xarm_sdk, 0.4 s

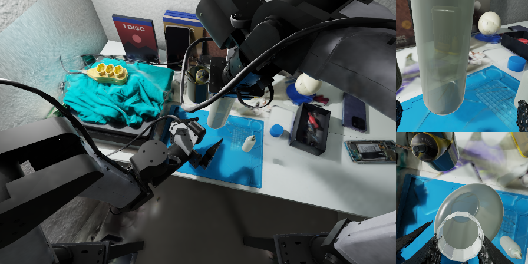R 337 -84 211, 46 3 -89, -6 -100 -7, 32. L 296 -44 82, 67 -73 -12, -74 -67 0, 93. Camera 48 -1 549, 47 -3 -88, -4 -100 2
right.set_servo_cartesian([336.6, -83.9, 210.9, -175.4, -26.8, -5.8])
right.set_gripper_position(285)
left.set_servo_cartesian([296.2, -43.6, 81.9, -179.0, -83.1, -48.7])
left.set_gripper_position(838)

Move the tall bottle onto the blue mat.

right.set_servo_cartesian([324.5, -91.8, 202.8, -180.7, -27.2, -8.0])
right.set_gripper_position(0)
left.set_servo_cartesian([296.2, -43.6, 82.2, -179.3, -83.1, -48.3])
left.set_gripper_position(850)
